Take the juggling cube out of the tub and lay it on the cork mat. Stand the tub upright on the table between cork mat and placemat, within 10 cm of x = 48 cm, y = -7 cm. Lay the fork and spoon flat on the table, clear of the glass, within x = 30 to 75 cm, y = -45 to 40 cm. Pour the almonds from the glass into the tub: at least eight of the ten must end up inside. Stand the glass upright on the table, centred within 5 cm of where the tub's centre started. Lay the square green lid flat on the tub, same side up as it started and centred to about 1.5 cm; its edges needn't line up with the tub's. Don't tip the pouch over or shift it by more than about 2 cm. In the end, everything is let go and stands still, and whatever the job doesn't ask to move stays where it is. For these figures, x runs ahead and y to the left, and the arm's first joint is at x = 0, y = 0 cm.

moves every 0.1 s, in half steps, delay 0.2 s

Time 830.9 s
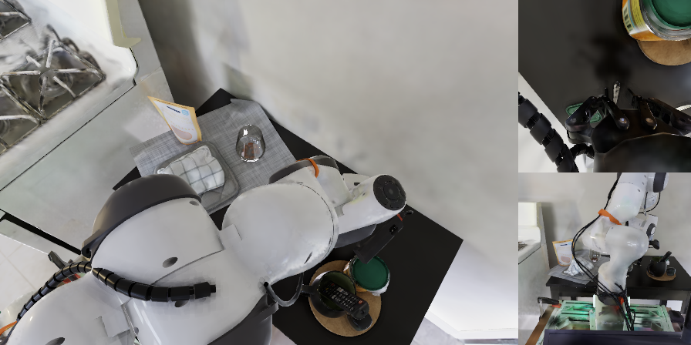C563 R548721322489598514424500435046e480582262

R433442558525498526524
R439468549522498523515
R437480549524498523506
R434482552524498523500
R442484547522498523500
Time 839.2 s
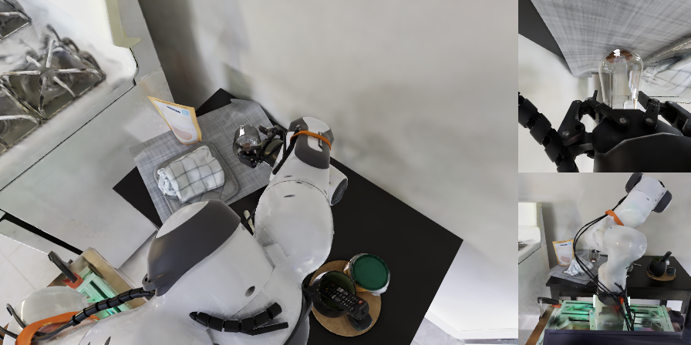C563 R488703386437538568427499432084e492598263

R500494500
R500494498
R499496496
R499496496
R499496494
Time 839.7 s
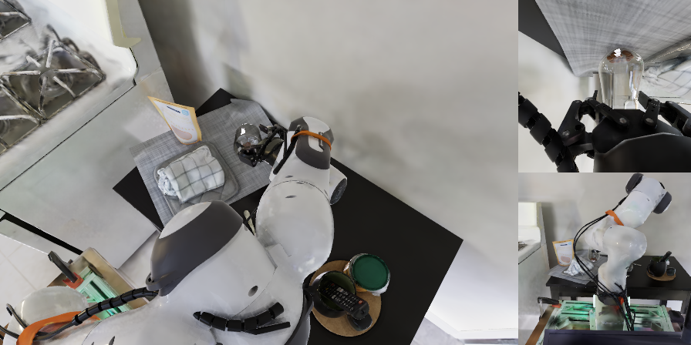C563 R489703387437537568427500432084e492599263

R499496494
R499498494
R497498495
R495500495
R495500495
R497500495
R497500495
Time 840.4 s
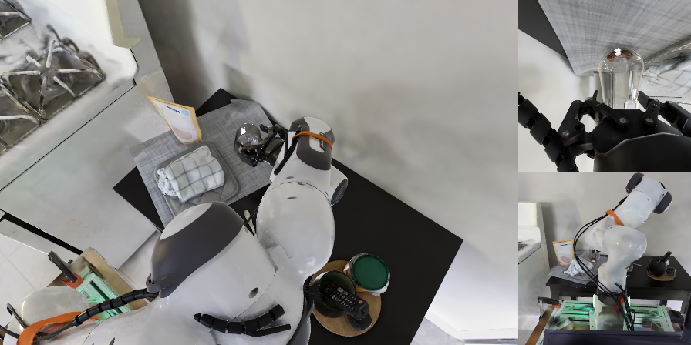C563 R489703387437537569426500432084e493598262

hold
hold
R500498498498500500460
R500498498498500500460
R500498500498500500460
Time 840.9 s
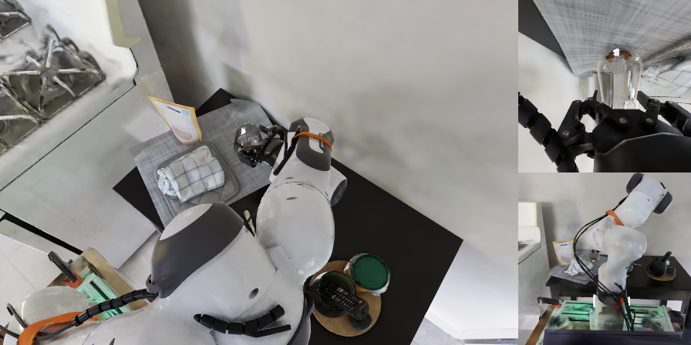C563 R489703386437537568426500432082e493598262

R500500500498500500460
R502498500498500500460
R502498500500500500460
hold
hold
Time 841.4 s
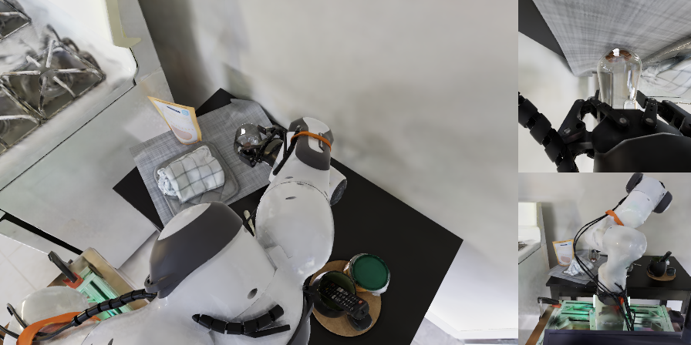C563 R489703386437537568427500432077e492597262

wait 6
R503474496498500500490
R506448491496500497490
R517444465486500489490
R525448438477500481490
R523462427473500480490
R526478411468500475490
R529492404465500473490
R528498412468500475490
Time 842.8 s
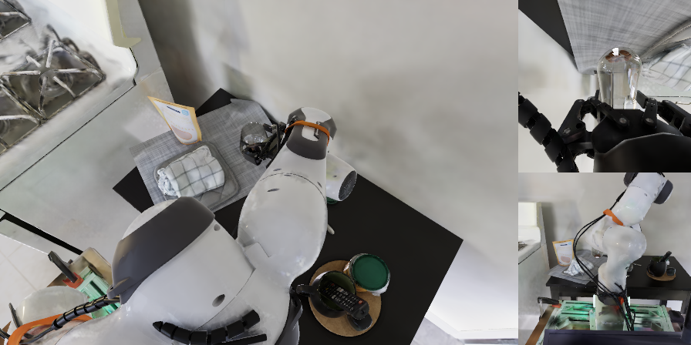C563 R493695380441547566426500433077e486587260

R530500410467502473490
R533500409465502471490
R529500416469502473490
R531500415467502473490
R534502413465502471490
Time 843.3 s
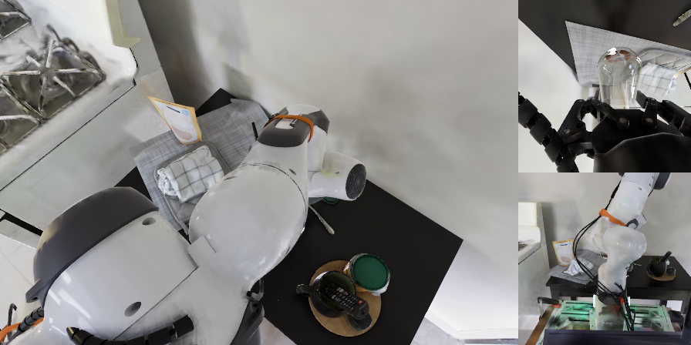C563 R500694365450566556425499434077e475575257

R530506422469502473490
R532508421467502471490
R535510419467502471490
R531510427469502473490
R534512423469502471490
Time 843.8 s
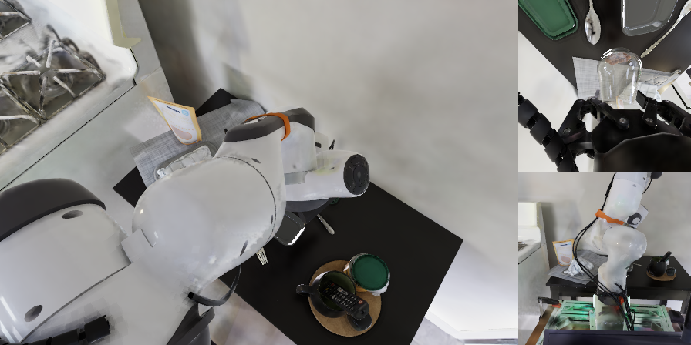C563 R507694350462583542424498435077e466567255

R537516420467502471490
R533516427471500474490
R535518426471500472490
R538520424469502471490
R534520431473502472490
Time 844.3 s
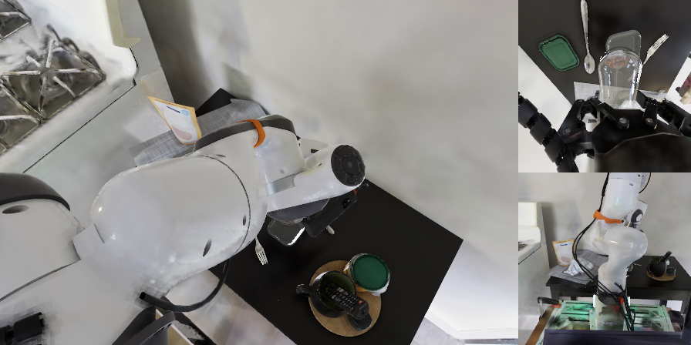C563 R513696335476594525423498436077e459563255

R532522433471502472490
R531520439473500472490
R528518444473500474490
R519512467482500480490
R517512475480500480490
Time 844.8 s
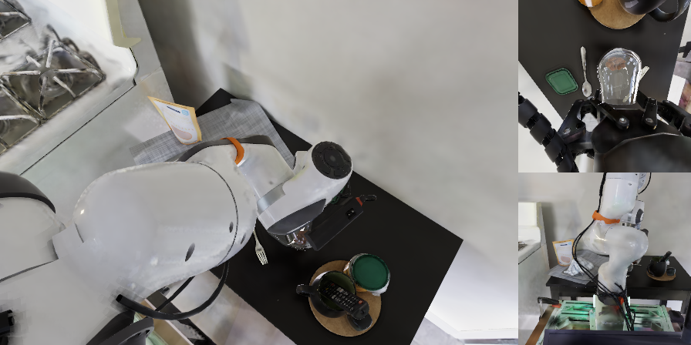C563 R520700320492599507422498437077e456562254

R516514479480498478490
R516514479478498477490
R511514488483498482490
R507516495478498477490
R506518499471498472490
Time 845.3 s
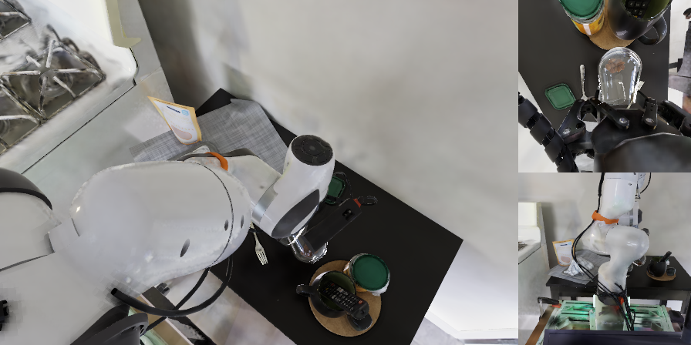C563 R523702313503600493422498438077e455562255

R504518503474498476490
R500522508470498478490
R505526507466498475490
R511526508465498473490
R511528515466498475490
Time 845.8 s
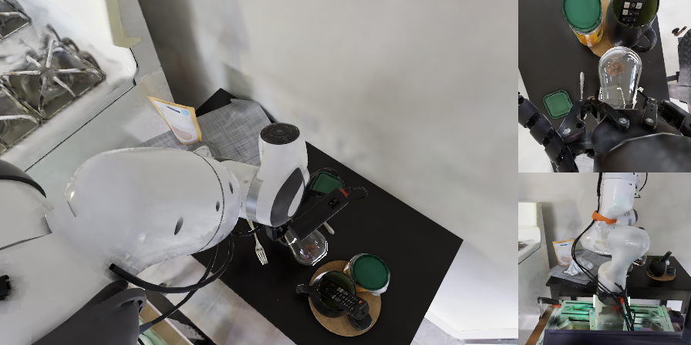C563 R523703312518596477422500438077e454562259

R513524515477500483490
R518520514486500489490
R520516512491498494490
R521512508493498495490
R517510507495498497490
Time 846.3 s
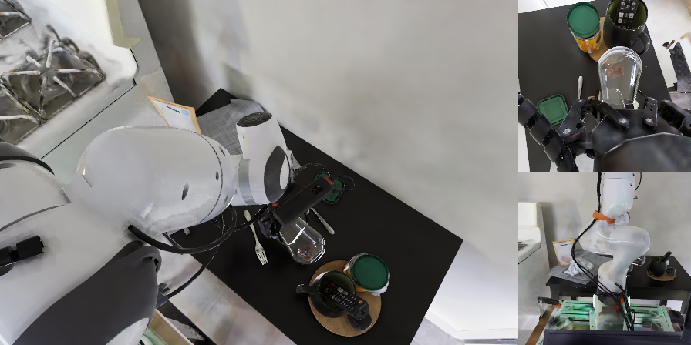C563 R522705312528589464421500438077e455565264

R515512509495498497490
R510512510
R506510509
R503506505
hold
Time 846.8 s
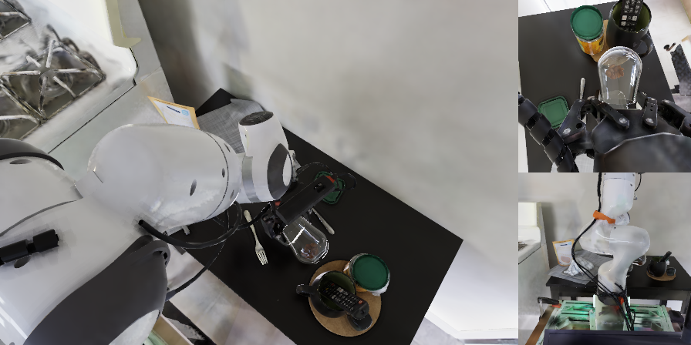C563 R524706312530588462422500438077e456566266

hold
R498496498
R498496498
R496496497
R496496497
R496496497
R496496497
R496496497
R496496497
R496496497
R496496497
R496498497
hold
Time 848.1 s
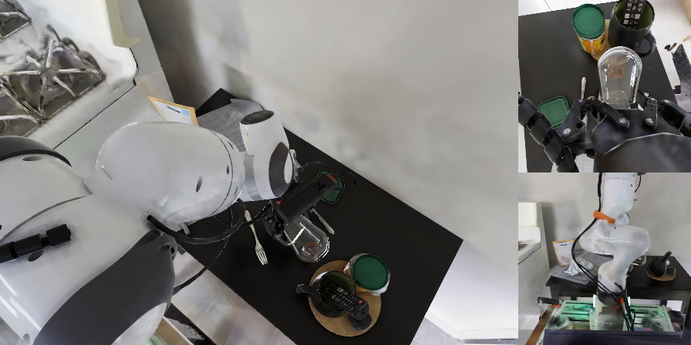C563 R524706313530587462422500438077e457567267

hold
hold
hold
hold
hold
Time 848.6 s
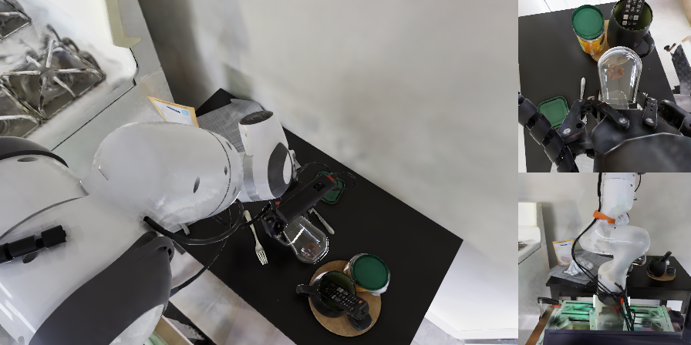C563 R524706313530587462422499438077e456566267

R500504502493500495490
R499506504488500489490
R499508506479500482490
R498514510474500478490
R501518515470500476490
R507522518470500478490
R511524518472502478490
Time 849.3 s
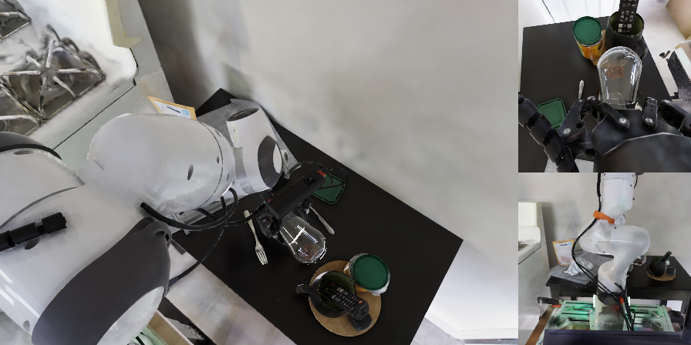C563 R522705312537580454422500437077e456567269

R513522519474502478490
R515520517476502479490
R513520517475502481490
R513518517477502481490
R511518516475500481490
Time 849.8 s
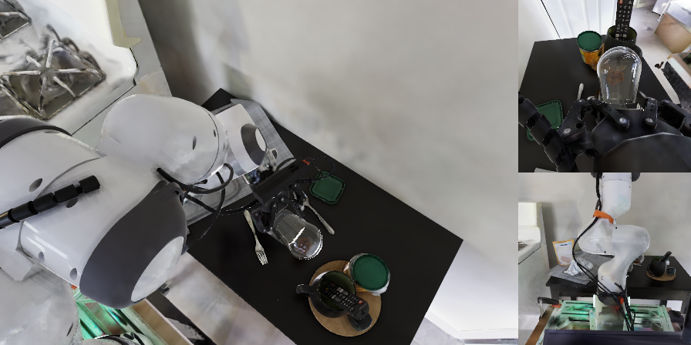C563 R521706313547566442422500437077e456573278

R511518515475500481490
R509518514475500481490
R507520514475502481490
R507520514477502481490
R509520514483502484490
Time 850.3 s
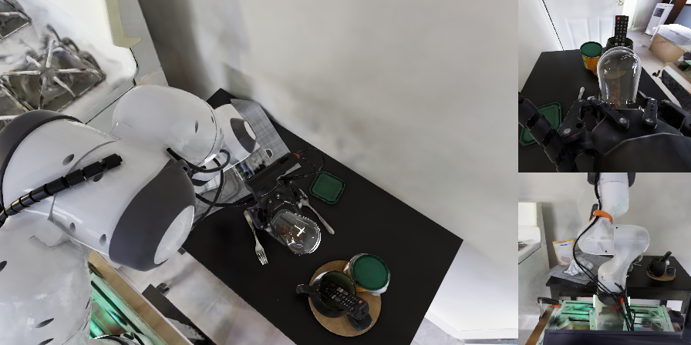C563 R520706314553552434422499437077e456579286

R512518511488500489490
R513516509493500495490
R513514505495502497490
R512496502502506490490
R510482502507508483490
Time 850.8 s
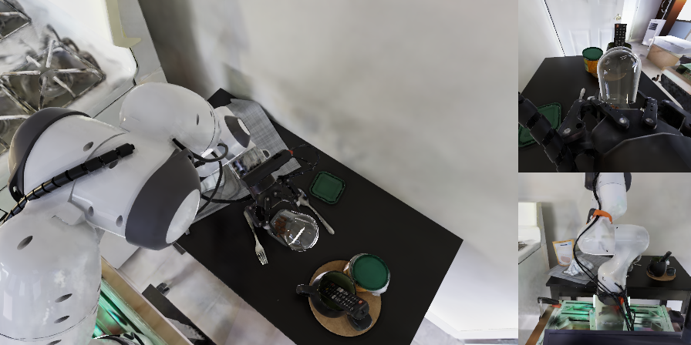C563 R520707316556544430422500437077e456584292

R508466502516514473490
R506452501523516468490
R510448502528518463490
R515452499530520461490
R516458493530522461490
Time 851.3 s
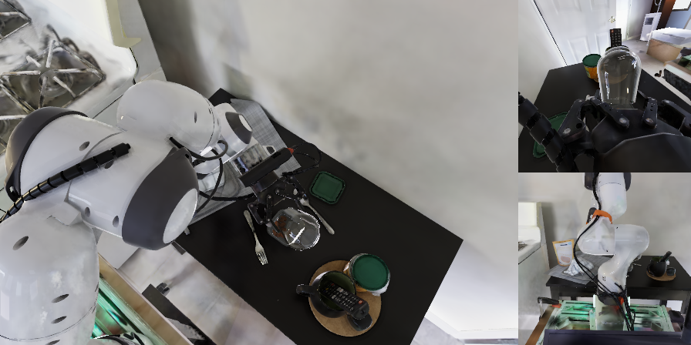C563 R522702317557542430419515444077e455583291

R516466489530522461490
R518472489530522461490
R520474492531520459490
R524476495531520459490
R527478497533518460490
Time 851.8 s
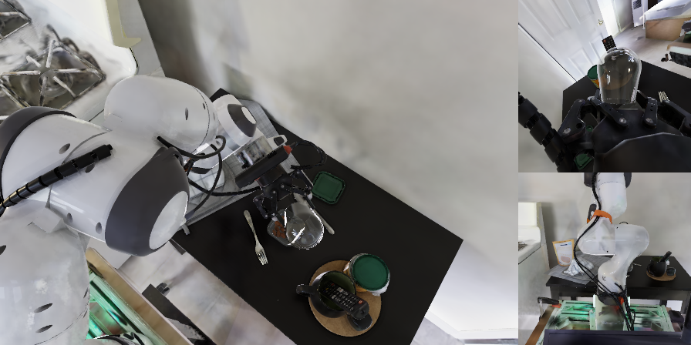C563 R526695317558542430420546461077e454580289

R533480500532518462490
R536484503534518462490
R542488506534518462490
R545492509534518462490
R549496512534518462490
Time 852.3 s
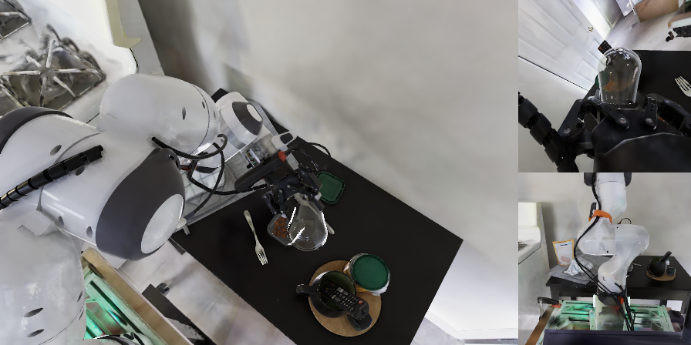C563 R532690316559540430432571483077e453579288

R550498514536516462490
R552502515536516462490
R554506515534516462490
R556508515534518462490
R558512516534518464490
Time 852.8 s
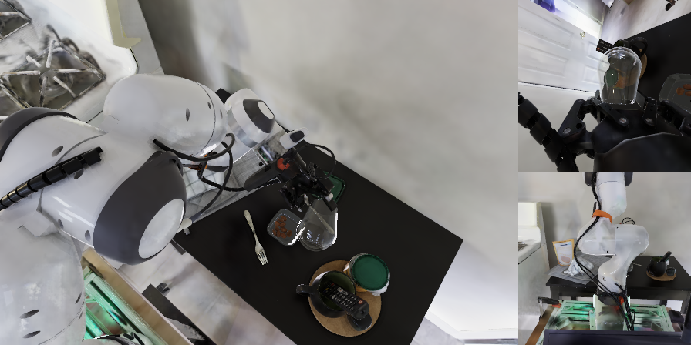C563 R540687317561540431452587508077e454579288

R560514516534518464490
R560514514534516464490
R562516515534516462490
R563516513534516462490
R565518513534516464490
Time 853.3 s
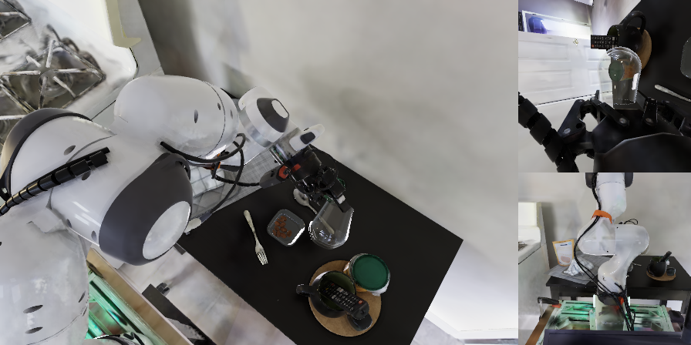C563 R549685318562540432477592533077e456581288

R565518511534516464490
R567518511536516464490
R567518509536516464490
R567520509536518464490
R567522509536518464490
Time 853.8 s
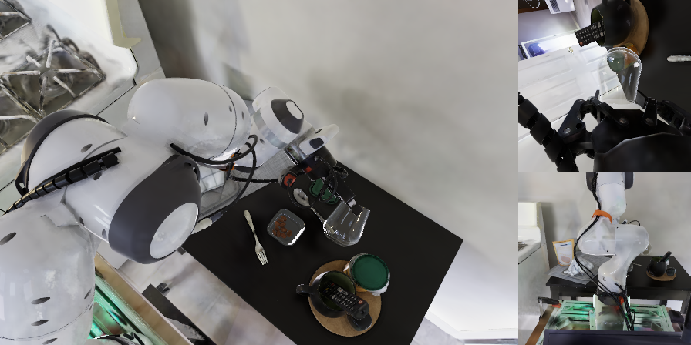C563 R559684318563539433505584554077e458583290

R565524509536516464490
R563526511534516464490
R559528510534516464490
R555528509536516464490
R553532511536516464490
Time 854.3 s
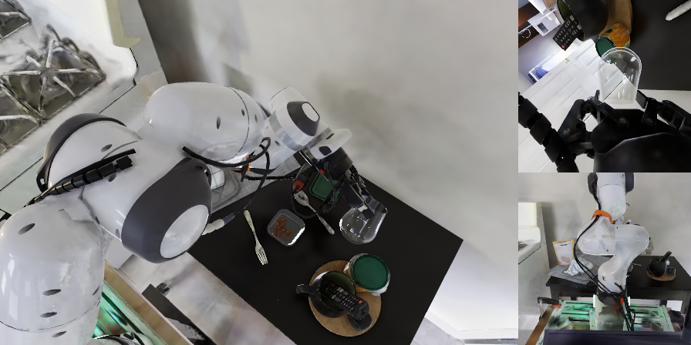C563 R568684319564538434532565569077e461587291

R549532508536516464490
R547534507536516464490
R545536507535514466490
R543538509535514466490
R541538508535514466490
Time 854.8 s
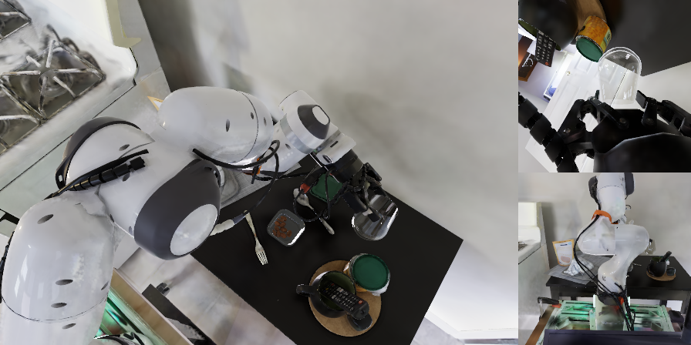C563 R574686319565538434552541575077e463591293

R538542506535514466490
R536548503535514466490
R527558499525510476490
R519562498515504487490
R513562498507500493490
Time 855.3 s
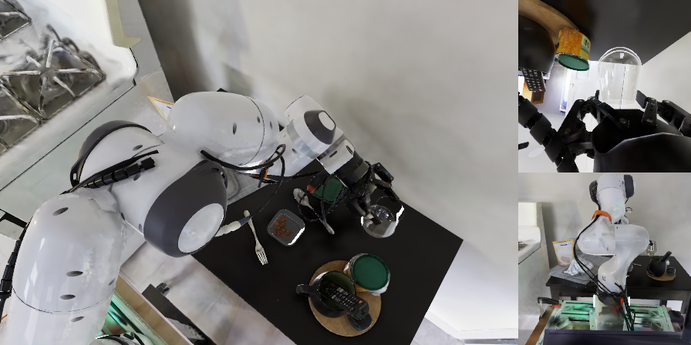C563 R579689319567537435566510574077e465594295

R510554500
R510546500
R510540500
R510538500
R511538498
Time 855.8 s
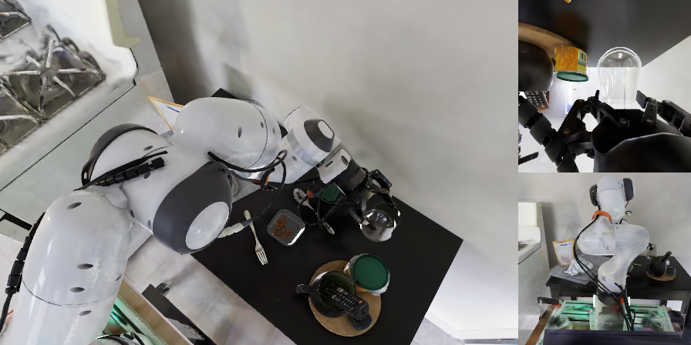C563 R580697318567537435569500572077e466598296

R509538498
R509538498
R508532500
R510526500
R510522500
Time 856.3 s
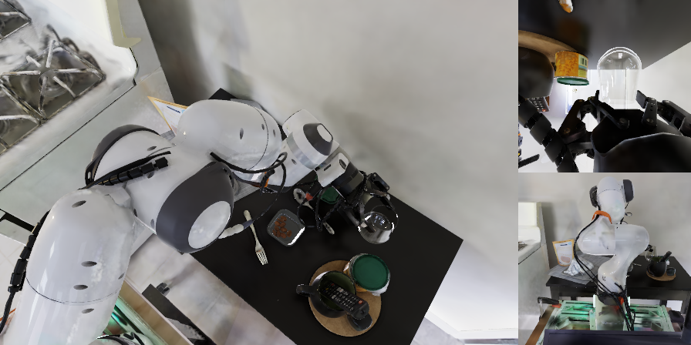C563 R579700317567536435570500572077e466600297

R510520502
R510518500
R506514499
R506508501
R504502501
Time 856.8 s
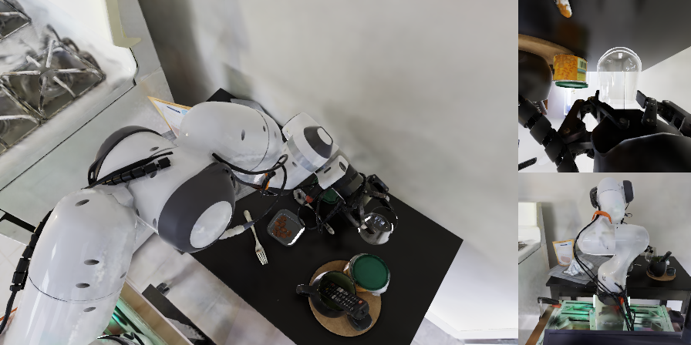C563 R580702317568537436568500573077e466601297

hold
hold
hold
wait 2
R498500502500502500514
R496500501500502500507
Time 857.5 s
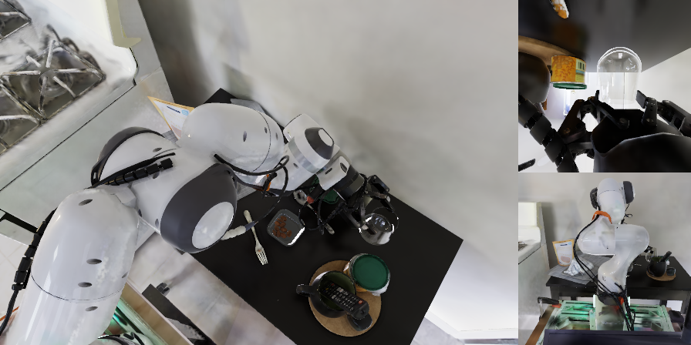C563 R581703317568537437568500573077e467602297

R480482516500502500507
R463466529
R442450545499498504500
R424440554498496508500
R423456548496484520500
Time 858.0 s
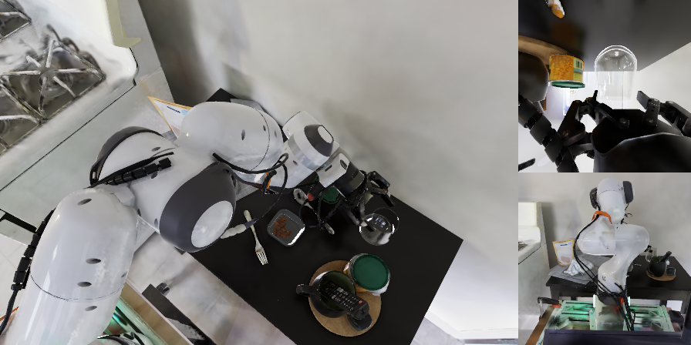C563 R580701320569537438567499574084e466601297

R426480532494474529500
R436502516493466537500
R445514509492460541500
R447516508492458541500
R447518510493456544500
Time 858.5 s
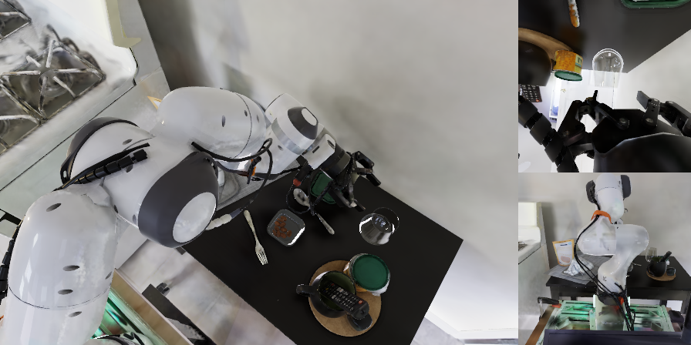C563 R572696331573542447556507582084e461594296

R444516513494456542500
R444516513494454542500
R444514515494454542500
R444514515494454542500
R446514516494454542500
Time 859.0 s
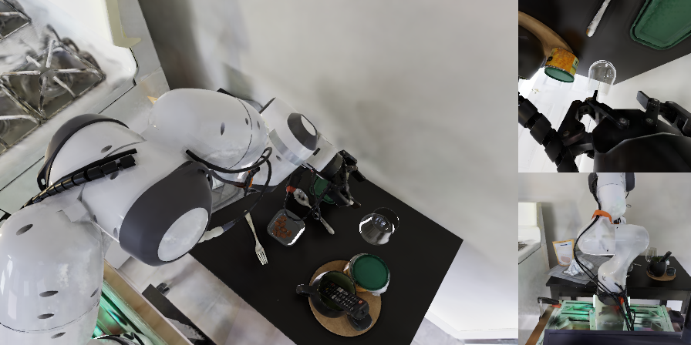C563 R567700336574558465529521594084e461585290

R446514516494454540500
R446514516494454540500
R446516516494456540500
R444516517494456542500
R443516519494456542500
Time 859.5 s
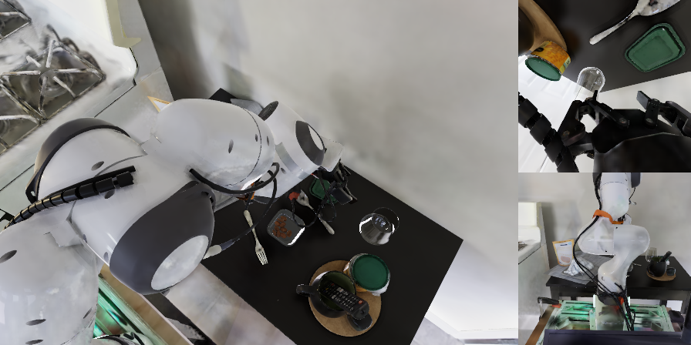C563 R562703342567573483495527596084e463581283

R443516519494456540500
R445516520494456540500
R445516520494456540500
R447516522494456540500
R447516522494454540500
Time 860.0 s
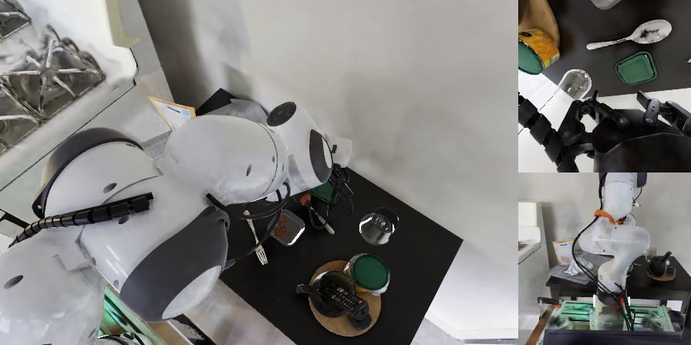C563 R556707347551586496462527589084e468579277

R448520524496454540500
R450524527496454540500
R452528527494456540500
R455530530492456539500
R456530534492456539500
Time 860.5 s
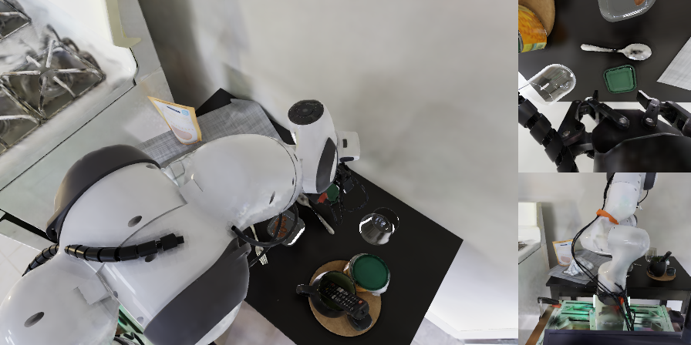C563 R549709351530595505434518573084e474580271

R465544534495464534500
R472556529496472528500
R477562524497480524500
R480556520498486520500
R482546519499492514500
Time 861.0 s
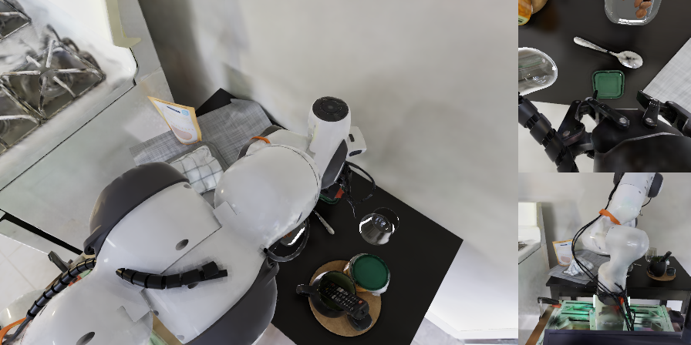C563 R544714355512599506417507555084e481586269

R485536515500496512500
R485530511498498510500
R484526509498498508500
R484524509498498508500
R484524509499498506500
